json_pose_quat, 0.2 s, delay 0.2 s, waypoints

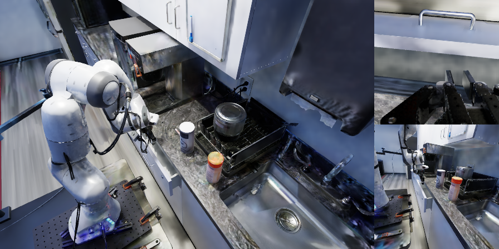R 371 241 189, 13 -11 -99, -3 99 -11, 20. Camera 104 -521 1127, 40 58 -71, 83 -56 0
{"arm": {"position": [0.371, 0.241, 0.189], "rotation": [0.063, -0.021, 0.996, -0.055], "gripper": 0.020}}

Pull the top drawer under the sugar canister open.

{"arm": {"position": [0.372, 0.241, 0.167], "rotation": [0.066, -0.024, 0.996, -0.056]}}
